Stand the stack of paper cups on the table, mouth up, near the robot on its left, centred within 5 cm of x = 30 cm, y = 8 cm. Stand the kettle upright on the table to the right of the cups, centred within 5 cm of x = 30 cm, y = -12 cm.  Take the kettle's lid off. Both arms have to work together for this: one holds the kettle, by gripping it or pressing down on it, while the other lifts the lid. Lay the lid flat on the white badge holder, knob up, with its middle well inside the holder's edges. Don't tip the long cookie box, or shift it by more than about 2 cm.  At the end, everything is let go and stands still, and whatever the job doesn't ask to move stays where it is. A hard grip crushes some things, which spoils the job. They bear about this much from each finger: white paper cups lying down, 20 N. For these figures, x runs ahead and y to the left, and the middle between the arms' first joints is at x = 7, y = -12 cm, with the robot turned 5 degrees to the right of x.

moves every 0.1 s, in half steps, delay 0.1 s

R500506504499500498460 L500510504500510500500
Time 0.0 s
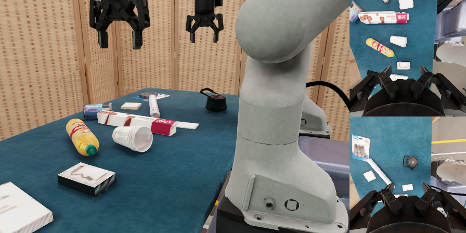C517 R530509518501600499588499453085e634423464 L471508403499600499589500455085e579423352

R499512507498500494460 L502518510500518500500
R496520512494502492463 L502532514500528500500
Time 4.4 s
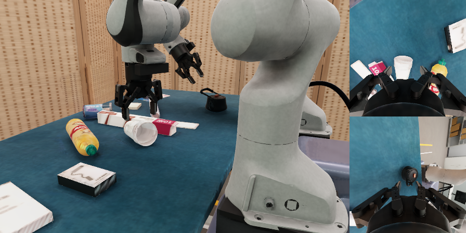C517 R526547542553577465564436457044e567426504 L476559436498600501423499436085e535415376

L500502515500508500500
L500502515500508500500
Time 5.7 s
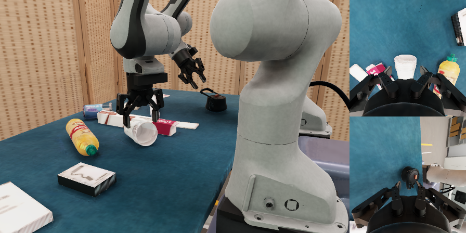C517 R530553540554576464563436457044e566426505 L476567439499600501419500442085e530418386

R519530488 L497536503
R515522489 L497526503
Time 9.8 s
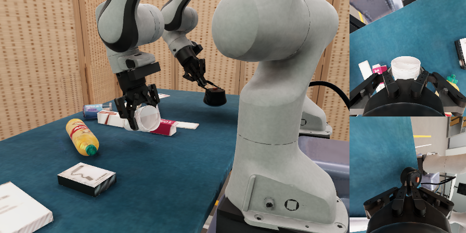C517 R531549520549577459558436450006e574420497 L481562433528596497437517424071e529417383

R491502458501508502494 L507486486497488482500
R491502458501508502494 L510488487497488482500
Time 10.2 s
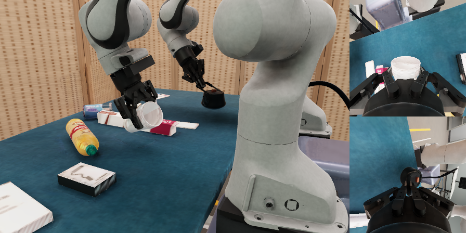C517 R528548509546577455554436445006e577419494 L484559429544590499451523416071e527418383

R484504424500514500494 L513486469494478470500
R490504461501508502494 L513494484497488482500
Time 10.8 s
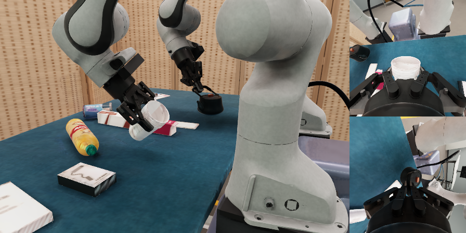C517 R524549490540576450547436440006e579418489 L489557420567574505477528407071e521420385

R487502447501514502494 L522494480494482476500
R490502454501510502494 L515496479498486479500
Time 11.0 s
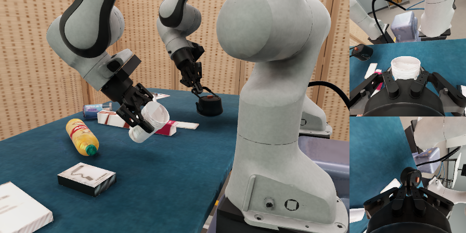C517 R523549487538576448545436438006e580417488 L491557419571570507482527405071e519421386

R489504453501508502494 L505500476497486482500
R486502450498514501494 L518492480494482476500
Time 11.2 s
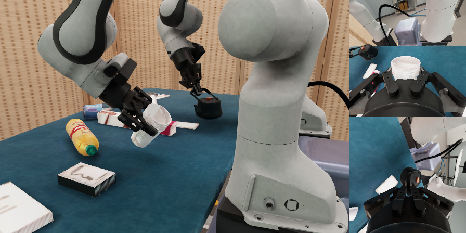C517 R523549482537577448543436436006e581417487 L492557416575565511490527404071e516422387

R483504429500516500494 L523494467495478467500
R485504422503514501494 L517498463496478469500
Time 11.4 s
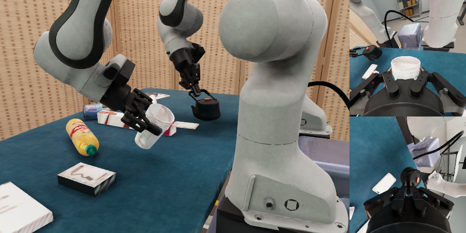C517 R521549476534576445540435435006e581417486 L494556414580558515500525403071e513423387

R489502457501508502494 L510496483497488482500
R488500462499510503494 L512496486495488483500
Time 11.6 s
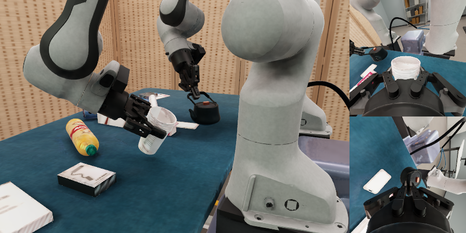C517 R520550468532577445537436433006e582416484 L496556410584550520510523403071e509425388

R486502450498514501494 L518492480494482474500
R490502454501510502494 L512496476499486481500
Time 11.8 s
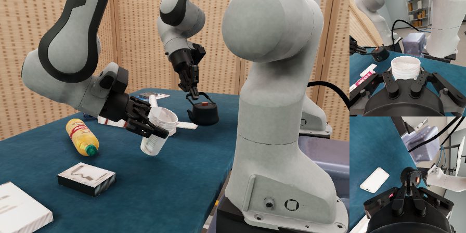C517 R519549465530577443535436432006e583416483 L497556409586545523516519403071e507427388

R494508464503508501494 L507500475499486483500
R490512470500510500494 L516490482494484476500
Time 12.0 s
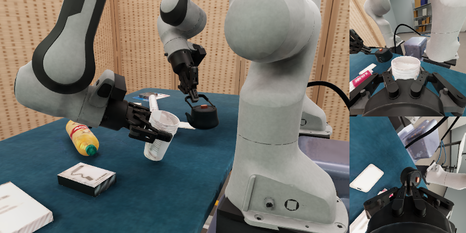C517 R518550460528577443533436430006e583416482 L498556406588539528523517404071e503429388

R490526472498506501494 L521494467493478468500
R494536481 L517498463494476470500
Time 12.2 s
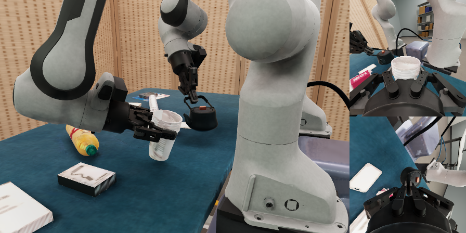C517 R517551457527577442531436430006e582416482 L501555403589531533531512406071e501431388

R496536500 L516494472497478471500
R497528503 L516496476496482474500
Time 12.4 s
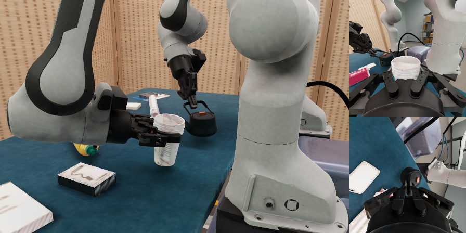C517 R517555455527577442531436429006e579417482 L503555399589522541541506409071e496434387

R496516500 L509500485498490484500
R496510500 L502508495500496494500
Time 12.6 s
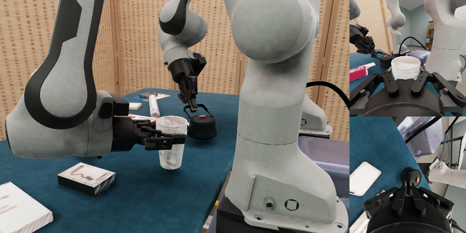C517 R517557456527577442531436430006e577418482 L504555397588515546546500411071e492437387

R496506500 L499510503
R496508500 L501514502
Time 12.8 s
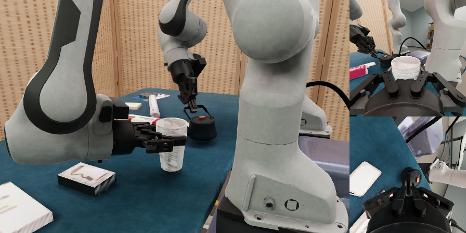C517 R517558456526577442531436430006e577418483 L504556397587514547547500412071e491439387

R497508499 L500516500
R497506499 L500510500
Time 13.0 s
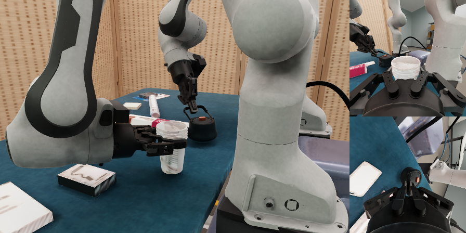C517 R517558456527577442531436430006e576418483 L504558397587514546547499412071e490440388

R497508499 L500508500
R496510500 L500510500
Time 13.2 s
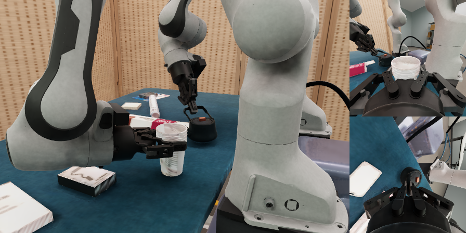C517 R517559456527577442531436430006e576418483 L504559397587514546547499412071e489441388

R497512499 L500512500
R497508497 L500508500
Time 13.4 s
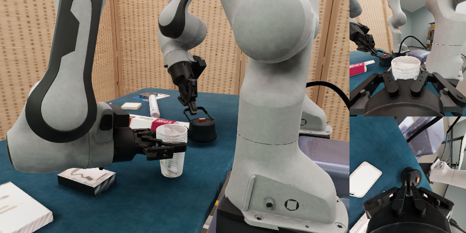C517 R517559456527577442531436430006e575418483 L504560397587514547547499412071e488442388

R497504497 L502506499
R496502500 L502504499
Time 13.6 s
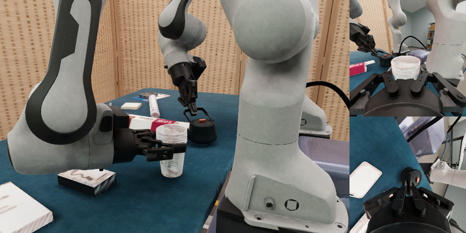C517 R517560456527577442531436430006e575419483 L504560397587513547547499412071e488442388

R496502500 L502504499
R496502500 L502504499
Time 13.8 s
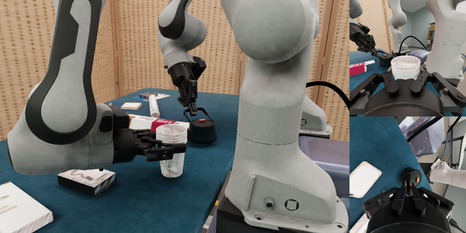C517 R517560456526577442531436430006e575419483 L504560397587513547547499412071e488442388

L502504499
L501504497
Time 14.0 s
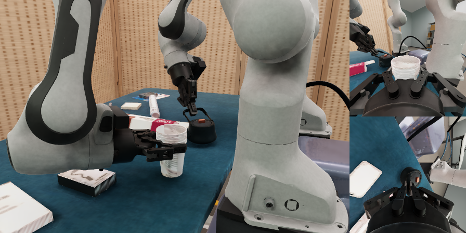C517 R517560456526577442531436430006e575419483 L504560397587514547547500412071e488442388

hold
hold
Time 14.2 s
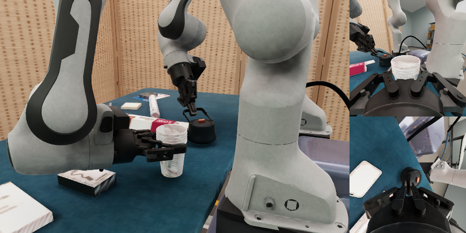C517 R517560455526577442531436430006e574419483 L504561397587514547547500412071e488442388

hold
hold
R501500502500502500528 L502500499500500500514
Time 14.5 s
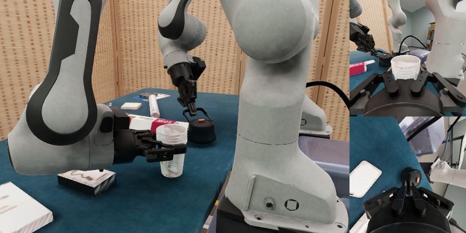C517 R517560455526577441531436430006e574419483 L504561397587514547547500412071e488442388

R501500502500502500528 L500500500500500500514
R503500501500500500526 L501496502501498497510
